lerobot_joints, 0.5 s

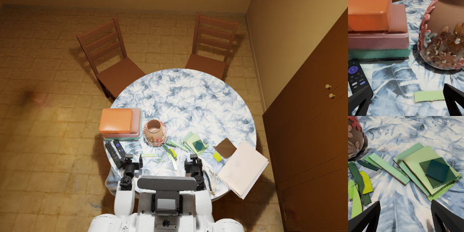R joints 28 -3 10 125 2 -40 -1, 434 -128 113, 83 14 -54, 16 -99 0, 62. L joints -31 2 3 -125 3 27 1, 440 244 126, 92 -1 -40, 0 -100 1, 89. Camera 26 -16 1401, 49 1 -87, 3 -100 1
{"right_j1.pos": 28.2, "right_j2.pos": -3.2, "right_j3.pos": 10.3, "right_j4.pos": 125.2, "right_j5.pos": 1.6, "right_j6.pos": -39.7, "right_j7.pos": -1.1, "right_grip.pos": 69, "left_j1.pos": -31.4, "left_j2.pos": 2.5, "left_j3.pos": 3.0, "left_j4.pos": -124.8, "left_j5.pos": 3.5, "left_j6.pos": 27.2, "left_j7.pos": 1.3, "left_grip.pos": 99}

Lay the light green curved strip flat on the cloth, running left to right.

{"right_j1.pos": 25.3, "right_j2.pos": -2.5, "right_j3.pos": 16.8, "right_j4.pos": 122.1, "right_j5.pos": 1.8, "right_j6.pos": -44.5, "right_j7.pos": -6.0, "right_grip.pos": 56, "left_j1.pos": -31.5, "left_j2.pos": 2.4, "left_j3.pos": 2.9, "left_j4.pos": -124.7, "left_j5.pos": 3.4, "left_j6.pos": 26.8, "left_j7.pos": 1.2, "left_grip.pos": 99}
